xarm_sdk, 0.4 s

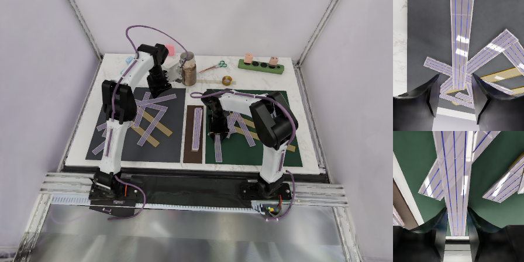R 234 -121 16, 0 -1 -100, 2 -100 1, 27. L 465 180 68, 9 -3 -100, -95 -30 -8, 44. Camera -199 -35 866, 49 1 -87, 1 -100 -1
right.set_servo_cartesian([234.2, -120.6, 15.8, 179.7, 0.3, 1.4])
right.set_gripper_position(270)
left.set_servo_cartesian([464.8, 180.0, 67.9, -175.7, -2.9, -72.7])
left.set_gripper_position(435)

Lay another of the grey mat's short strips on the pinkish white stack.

right.set_servo_cartesian([240.5, -113.6, 97.4, 179.7, 0.8, 0.7])
right.set_gripper_position(208)
left.set_gripper_position(446)
